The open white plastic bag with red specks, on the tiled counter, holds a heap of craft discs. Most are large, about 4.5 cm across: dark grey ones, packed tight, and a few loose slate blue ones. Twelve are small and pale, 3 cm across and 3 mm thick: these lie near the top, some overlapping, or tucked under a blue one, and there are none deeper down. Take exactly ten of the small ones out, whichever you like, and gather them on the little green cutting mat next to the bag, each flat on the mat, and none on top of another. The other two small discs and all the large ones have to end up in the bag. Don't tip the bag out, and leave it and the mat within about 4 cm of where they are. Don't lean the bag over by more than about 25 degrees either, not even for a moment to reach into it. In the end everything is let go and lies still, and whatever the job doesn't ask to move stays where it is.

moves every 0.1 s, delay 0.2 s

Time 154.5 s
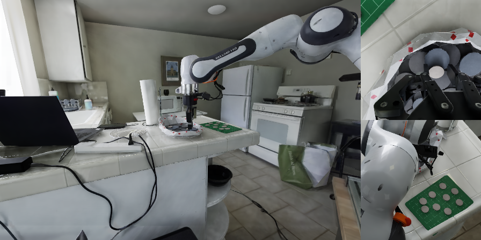C512 R516557443502600500484500401038e619466388

R492507504500501502482
R491506503500501502491
R493499502500501502491
R494493502500501502491
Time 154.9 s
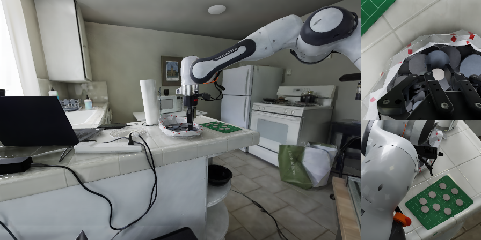C512 R516557444502600500484500401028e620466388

R494486502
R494479501
R494473501
R494469500
R494476499
R493485499
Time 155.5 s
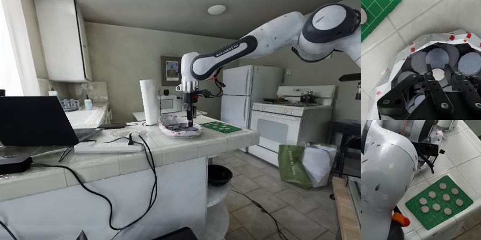C512 R517551444501600501483502401028e620464387

R493494499
R492499499
R492500499
R492500499
